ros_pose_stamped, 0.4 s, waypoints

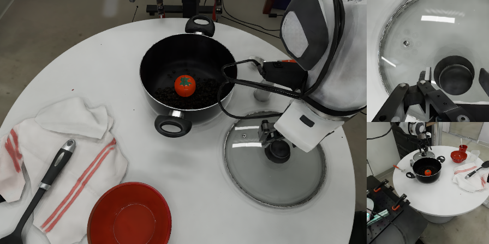R 710 180 57, -3 -1 -100, 2 100 -1, 66. Camera 912 -44 560, -46 1 -89, 2 100 0
pose: {position: {x: 0.7103, y: 0.1797, z: 0.0573}, orientation: {x: -0.010, y: -1.000, z: 0.004, w: 0.017}}
gripper: {position: 0.0656}

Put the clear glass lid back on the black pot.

pose: {position: {x: 0.7200, y: 0.1811, z: 0.0494}, orientation: {x: -0.011, y: -1.000, z: 0.001, w: 0.002}}
gripper: {position: 0.0658}
